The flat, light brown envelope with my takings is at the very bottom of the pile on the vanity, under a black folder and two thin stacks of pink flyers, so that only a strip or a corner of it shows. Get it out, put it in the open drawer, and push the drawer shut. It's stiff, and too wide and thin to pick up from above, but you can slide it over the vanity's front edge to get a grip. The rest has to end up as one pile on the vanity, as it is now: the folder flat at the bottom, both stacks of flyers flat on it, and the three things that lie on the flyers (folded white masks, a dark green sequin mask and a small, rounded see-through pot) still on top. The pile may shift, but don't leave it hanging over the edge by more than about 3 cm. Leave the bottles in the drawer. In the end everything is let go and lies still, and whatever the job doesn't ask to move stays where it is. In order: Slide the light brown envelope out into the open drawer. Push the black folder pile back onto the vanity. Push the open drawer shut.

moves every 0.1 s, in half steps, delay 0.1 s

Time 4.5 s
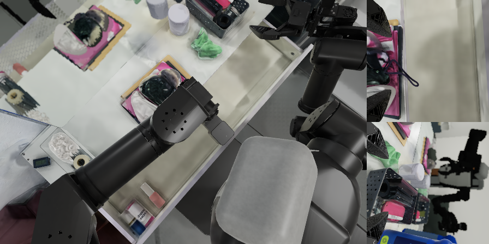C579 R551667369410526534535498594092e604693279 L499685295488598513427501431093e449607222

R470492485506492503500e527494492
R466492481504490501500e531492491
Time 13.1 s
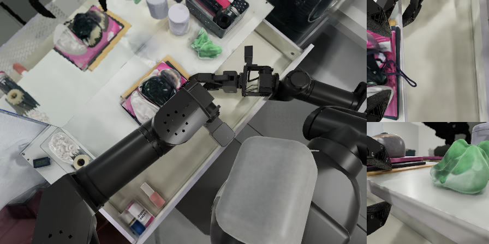C579 R505704324406531512531595498058e643667283 L500685294488598513427501432093e449608222

R532540481495500490500 L510508490499502501500
R531540479497500489500 L510508490
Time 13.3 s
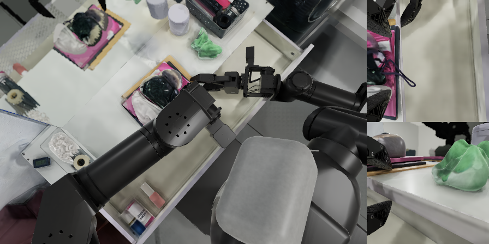C579 R506704324406530512530595497058e644666282 L500686293488598513426500432093e449608223

R531540479497500489500 L510506490500504500500e497514500
R532540478495500490500 L508508488e496516499
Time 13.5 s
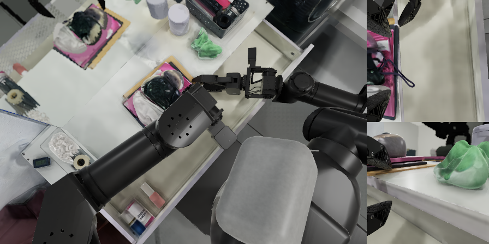C579 R508704323406531513531595498058e645665280 L501687292488598513426500433093e449608223

R532540478495500490500 L511506488
R532540478497498489500 L511504491500502500500
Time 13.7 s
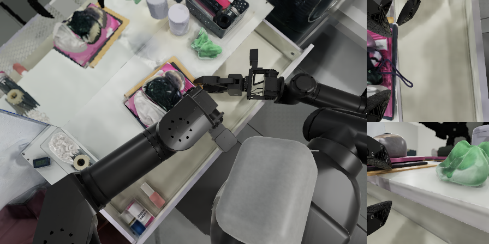C579 R509704322406530513530595497058e646664279 L502688291489598513425500434093e448610222

R532540478495498487500 L508506491
R532540478495500487500 L510508490500504500500
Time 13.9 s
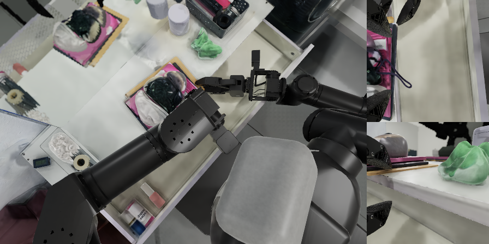C579 R511704321406530513530595498058e647663277 L503688290489598513425500434093e448610222

R532540478495500490500 L510508490
R532540478495500490500 L508506491
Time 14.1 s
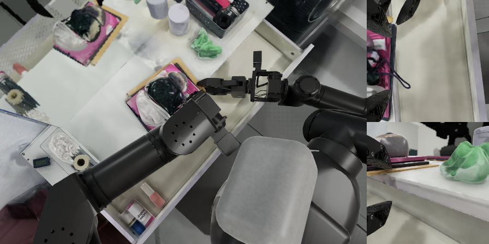C579 R512704320406531513531595497058e648662276 L504689289489598514424500435093e448610222

R528540482497498489500 L506504494
R521534487495498490490 L503502497
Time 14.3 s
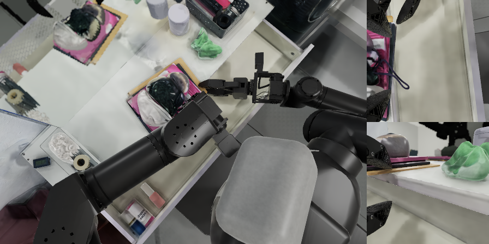C579 R513704319406530513530595497058e649661275 L504689289489598514424500435093e448611222

R518528490497498492490
R515524490496500493490
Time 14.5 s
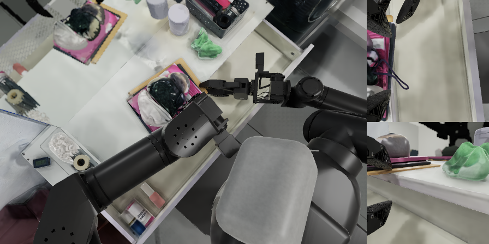C579 R514704318405530512530595497056e650661275 L505689288489598513424500435093e448611222

R514524491497500494493
R513522493497500494495
